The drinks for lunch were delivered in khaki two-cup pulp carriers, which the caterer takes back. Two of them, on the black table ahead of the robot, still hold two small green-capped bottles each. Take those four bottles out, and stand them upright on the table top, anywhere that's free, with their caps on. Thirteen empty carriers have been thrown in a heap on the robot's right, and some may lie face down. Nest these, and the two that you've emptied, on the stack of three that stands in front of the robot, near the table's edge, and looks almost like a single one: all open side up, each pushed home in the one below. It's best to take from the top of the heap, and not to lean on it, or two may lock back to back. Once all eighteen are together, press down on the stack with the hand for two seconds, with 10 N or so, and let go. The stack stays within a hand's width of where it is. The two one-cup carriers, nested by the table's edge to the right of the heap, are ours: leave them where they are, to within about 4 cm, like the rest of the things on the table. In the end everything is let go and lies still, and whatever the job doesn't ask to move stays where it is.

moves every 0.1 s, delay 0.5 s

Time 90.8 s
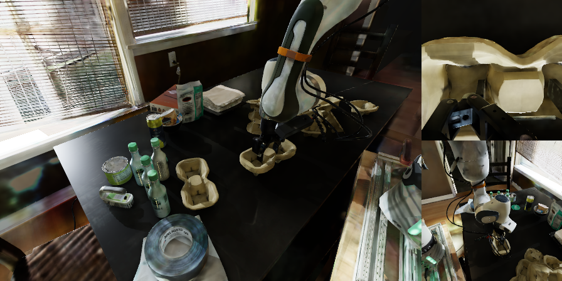C536 R545629398502600496417499445075e576465361

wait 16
R500489501
R500479501
R497466500500504500500
R496457497499507499500
R490459492499515500500
R485466488499522500500
R480477483498526501500
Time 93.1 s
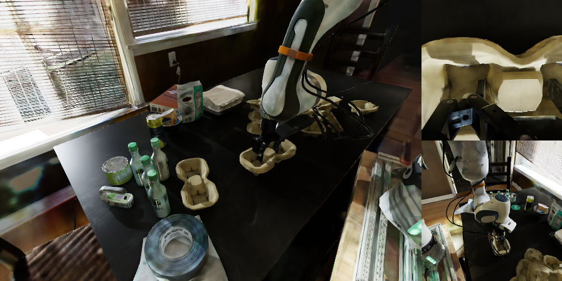C536 R545628398501600497417499445075e577463359

R477486481497528501500
R474493481497529501500
R471496481497529500500
R469497481496529500500
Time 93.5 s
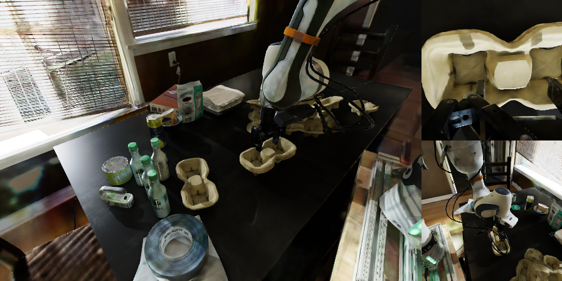C536 R542617399499600498411498454075e581458353

R466497483496529501500
R464497486496529501500
R463498487496529501500
R463499486496530501500
